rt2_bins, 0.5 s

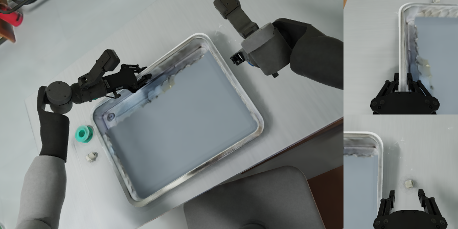R 472 -220 105, 51 15 -85, 28 -96 0, 49. L 551 74 66, 24 -72 -66, -97 -22 -11, 18. Camera 98 -245 844, 34 31 -89, -24 -88 -40

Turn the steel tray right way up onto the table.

0 128 121 115 128 133 113 80 129 129 122 127 130 129 253
